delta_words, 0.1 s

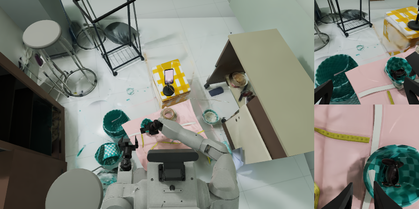R -71 1415 400, -36 93 0, -30 -11 95, 27. L -210 1268 312, -2 36 93, 100 3 1, 89. Camera 1511, -1 91 41, 100 1 0

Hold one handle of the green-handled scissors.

R right 34 down 2 ccw 1 tipright 2 open 2 L right 0 tipaway 0 close 1
